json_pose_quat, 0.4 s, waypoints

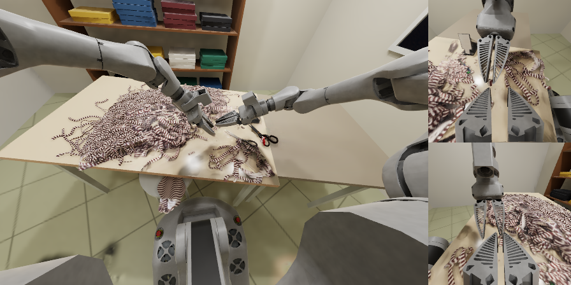R 528 -124 139, 12 86 -49, 99 -13 1, 14. L 505 -89 118, 0 -59 -81, -100 1 0, 47. Base. Head -10 51. Camera 47 13 591, 61 -16 -78, -15 -98 9
{"right": {"position": [0.528, -0.124, 0.139], "rotation": [0.330, -0.649, -0.570, -0.380], "gripper": 0.014}, "left": {"position": [0.505, -0.089, 0.118], "rotation": [0.217, 0.669, -0.676, 0.217], "gripper": 0.047}, "base": [0.000, 0.000, 0.000], "head": [-0.180, 0.899]}

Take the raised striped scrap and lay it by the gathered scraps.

{"right": {"position": [0.590, -0.178, 0.104], "rotation": [0.242, -0.762, -0.406, -0.443], "gripper": 0.012}, "left": {"rotation": [0.217, 0.670, -0.676, 0.217], "gripper": 0.048}, "head": [-0.180, 0.897]}
